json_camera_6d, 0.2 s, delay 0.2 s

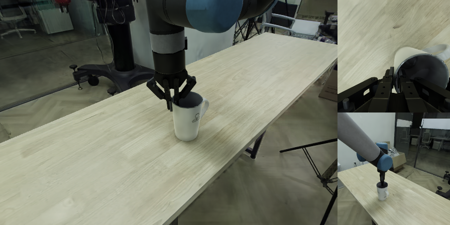R 12 -23 521, 8 80 60, 100 -4 -8, 6. Camera 408, -3 -80 -60
{"arm": {"position": [0.012, -0.023, 0.521], "rotation": [0.035, -0.605, 0.796, 0.996, -0.045, -0.078], "gripper": 0.006}}

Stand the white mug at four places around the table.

{"arm": {"position": [0.013, -0.044, 0.504], "rotation": [0.035, -0.605, 0.796, 0.996, -0.045, -0.078], "gripper": 0.000}}
